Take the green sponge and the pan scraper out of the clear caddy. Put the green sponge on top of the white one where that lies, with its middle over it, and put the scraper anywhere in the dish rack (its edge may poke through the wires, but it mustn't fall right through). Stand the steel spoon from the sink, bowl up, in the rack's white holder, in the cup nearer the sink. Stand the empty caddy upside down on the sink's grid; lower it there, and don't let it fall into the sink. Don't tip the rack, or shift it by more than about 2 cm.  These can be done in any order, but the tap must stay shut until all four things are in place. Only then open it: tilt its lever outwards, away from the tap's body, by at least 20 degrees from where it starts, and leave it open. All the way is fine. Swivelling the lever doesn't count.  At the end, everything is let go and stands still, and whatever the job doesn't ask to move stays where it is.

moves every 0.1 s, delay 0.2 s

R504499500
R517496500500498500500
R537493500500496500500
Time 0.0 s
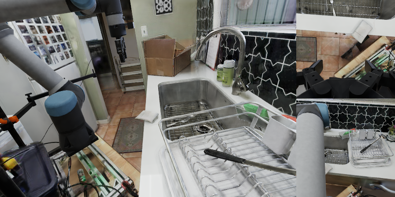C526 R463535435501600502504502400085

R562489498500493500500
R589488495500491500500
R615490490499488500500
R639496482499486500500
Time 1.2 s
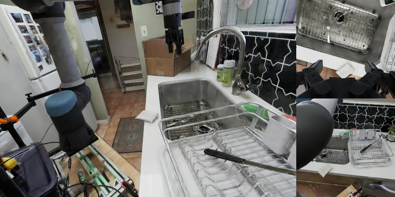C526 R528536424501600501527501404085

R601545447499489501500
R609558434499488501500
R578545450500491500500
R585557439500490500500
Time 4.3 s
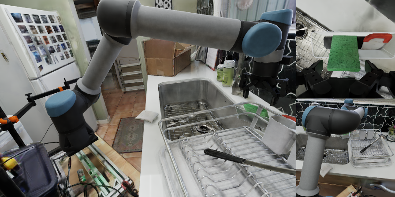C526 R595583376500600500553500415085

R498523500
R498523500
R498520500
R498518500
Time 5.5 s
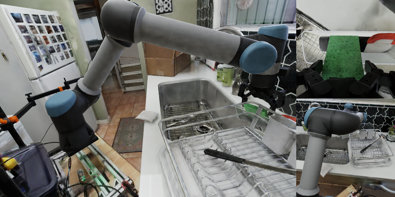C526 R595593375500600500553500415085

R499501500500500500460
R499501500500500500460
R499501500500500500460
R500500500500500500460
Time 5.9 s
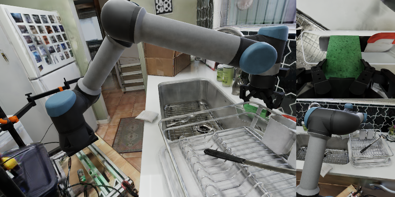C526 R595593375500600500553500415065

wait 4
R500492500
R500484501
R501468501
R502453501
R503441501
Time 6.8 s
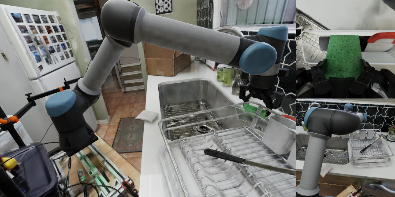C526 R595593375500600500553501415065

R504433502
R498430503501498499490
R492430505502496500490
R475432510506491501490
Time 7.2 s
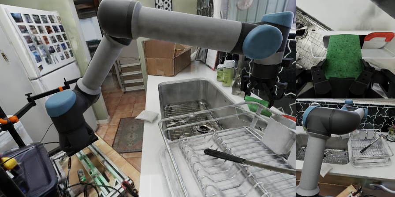C526 R595582375499600501553501415065

R460434513509487502490
R447437516512483503490
R438439518514481503490
R438444517514482503490
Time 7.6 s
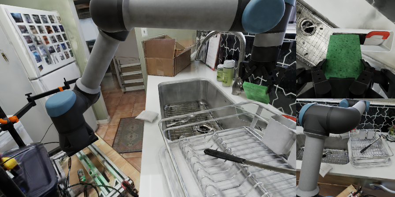C526 R590568377497600504558505418065

R441449517513483503490
R451458514511486502490
R461466511509488502490
R473476508506492501490
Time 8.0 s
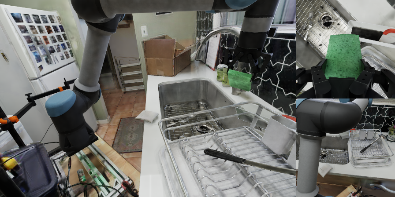C526 R576555381492599515569516429065

R484483505504495500490
R491488503502497500490
R496492502
R498493501
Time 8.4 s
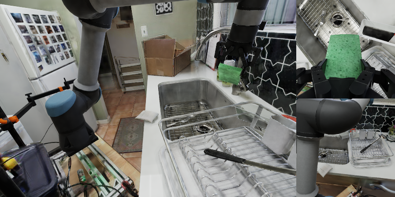C526 R568550383489597520574521436065

R499494501
R500494500
R500495500
R501496500
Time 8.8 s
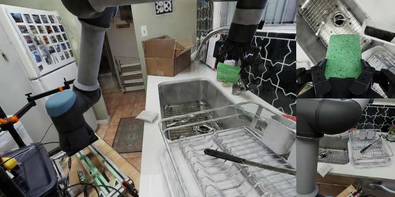C526 R567549384489597521574522437065

R501498500
hold
hold
hold
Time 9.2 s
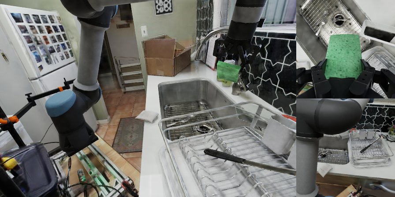C526 R567548384489597521574522437065

hold
R498503499
R492507498502498500490
R483513496504495500490
R471521493508492500490
R458529492511488500490
R445537492515486500490
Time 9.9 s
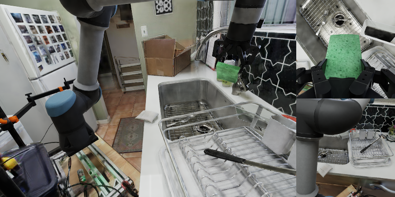C526 R566549383489597522575522438065

R433543493518483499490
R422548496521482497490
R412552501523480495490
R405554508525480492490
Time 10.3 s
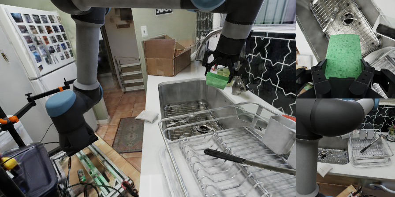C526 R554556381487594531582528450065

R399555515526481489490
R396554522527482487490
R396553530527483484490
R398550536526485482490
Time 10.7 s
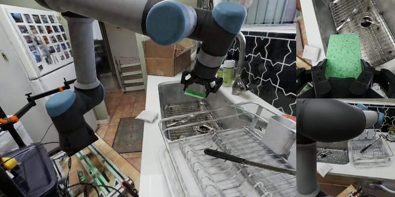C526 R532569382486587547590531470065

R402547542525487481490
R408543546523489480490
R417538547520491480490
R427533546518493481490
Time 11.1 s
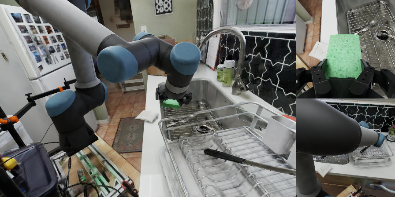C526 R508581390490577563597522488065

R438528542515495483490
R451522536512497486490
R464516528508498490490
R477510519505499493490
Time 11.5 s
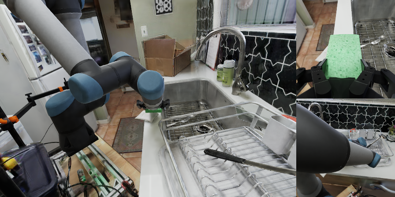C526 R491589401497567574600508497065

R486506512503499496490
R492504507
R495502504
R497502502
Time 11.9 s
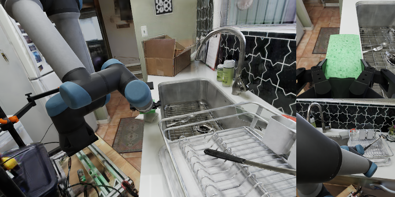C526 R484591406501564577600501499065

R498502502
R498501501
hold
hold
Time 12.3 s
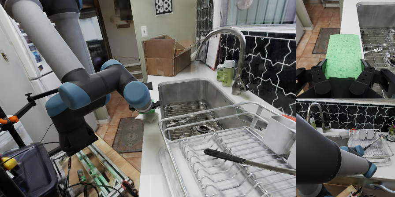C526 R483592407501563578600500499065

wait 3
R500505500
R500510500
R500515500
R500519500
R500521500
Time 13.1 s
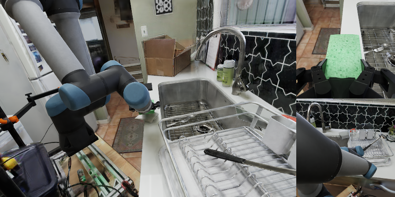C526 R483593407501563578600500499065

R500521500
R500519500
R500516500
R500512500
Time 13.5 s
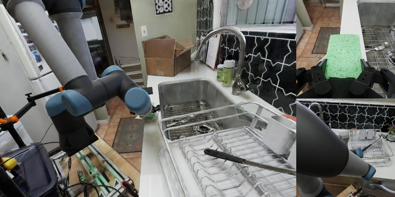C526 R483597407501563578600500499065

R500508500
R500505500500500500521
R500503500500500500521
R500501500500500500521
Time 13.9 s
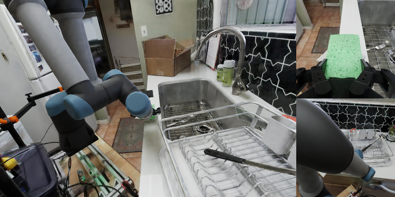C526 R483600407501563578600500499065

R500501500500500500521
R500500500500500500521
R500500500500500500507
hold
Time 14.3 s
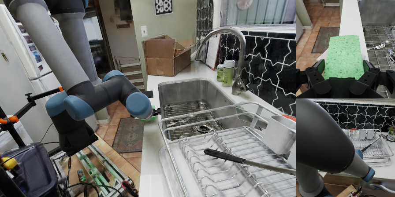C526 R483601407501563578600500499081

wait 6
R501491498
R501483497
R505467493499501501500
R510454489497501501500
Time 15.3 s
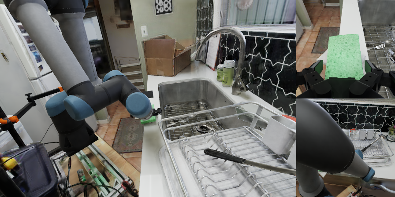C526 R483601407501563578600500499085

R520446485495503502500
R528441483493504503500
R542440481490506505500
R553440480487508506500
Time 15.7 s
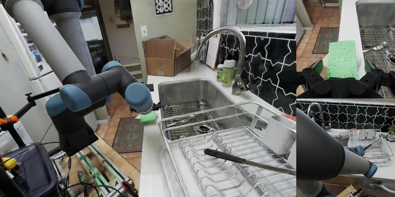C526 R485591405501564577600501498085

R563441479485509507500
R551455484487507505500
R555455484486508506500
R559455484486508506500
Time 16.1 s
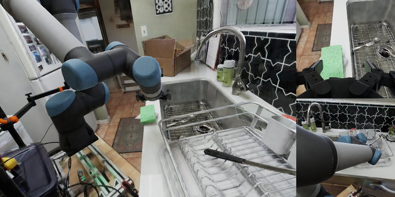C526 R496578400502571570599506492085

R566452482484510507500
R572448480483510508500
R557459484487508506500
R559458484486508506500
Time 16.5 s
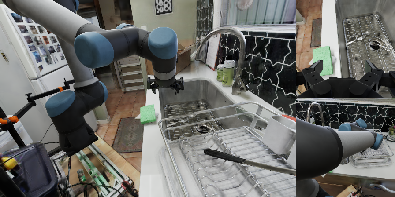C526 R510567395502579561598510484085

R560457483486509507500
R566453481484510508500
R572449480483511508500
R556459484487508506500
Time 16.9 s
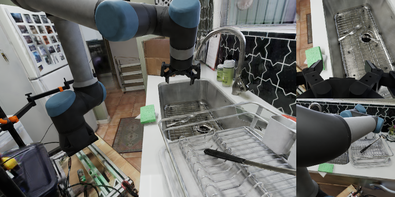C526 R524557391501586551596514475085

R558458484486508506500
R560457484486508507500
R566453482484509508500
R566453482484510508500
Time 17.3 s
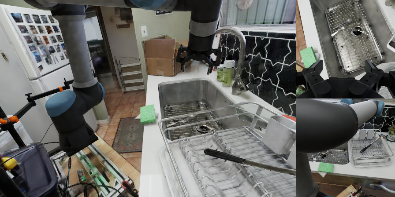C526 R539546386499591540593516466085

R563455483485509507500
R552462486488508506500
R542470489490506505500
R528480493493504503500
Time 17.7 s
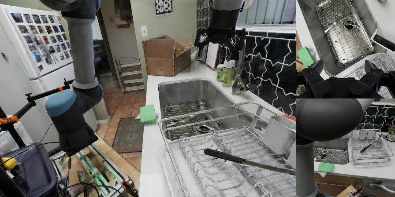C526 R554535382495596529589517457085

R517488496496502502500
R510494498
R505497500
R503499500
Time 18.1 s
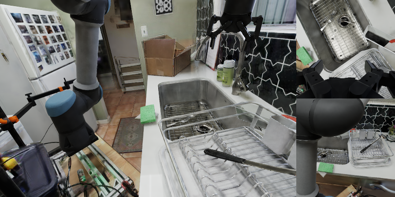C526 R562529379493597523586517452085

R502499501
hold
hold
hold
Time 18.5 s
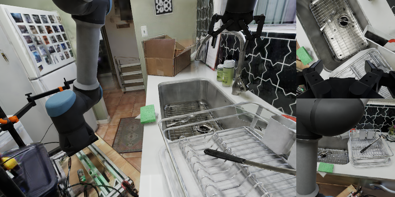C526 R563529379493597522586517452085

hold
R507507497498502500500
R526524490495506499500
R554549480489511497500
R584577470484518494500
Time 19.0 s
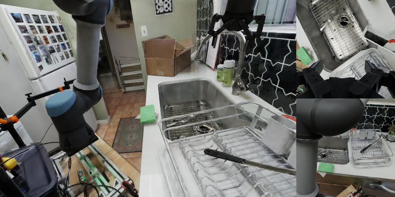C526 R564529379493597522586517452085

R574568474486516494500
R590587471483520492500
R598603470481524489500
R580585476485520491500
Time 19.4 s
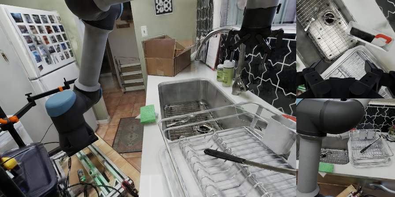C526 R579543373498599512580509441085

R585597476484523488500
R580599479485524487500
R562578485488519489500
R555575487489518489500
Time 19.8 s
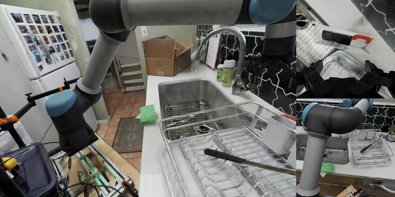C526 R600566367506600498568494427085

R541558491492514491500
R528541494495510493500
R517526496497506496500
R509514498498503497500
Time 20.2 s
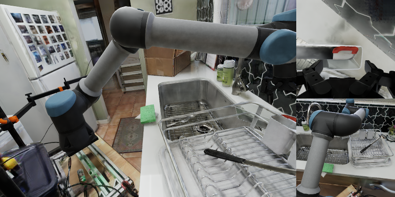C526 R614584363514598487555481419085

R505507499
R502503499
R501502499
hold
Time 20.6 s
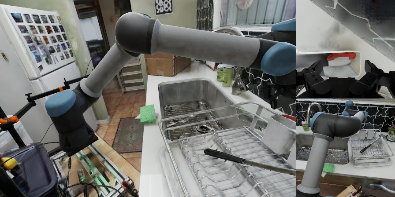C526 R617588363516597484552478417085

hold
hold
hold
hold
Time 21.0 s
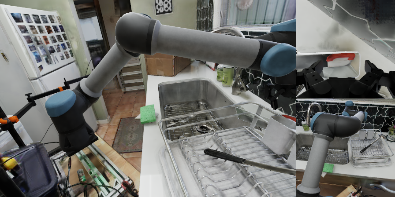C526 R617589363517597484551477417085

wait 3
R500504500497501498500
R501510500494501496500
R501515500492501495500
R502518500490501494500
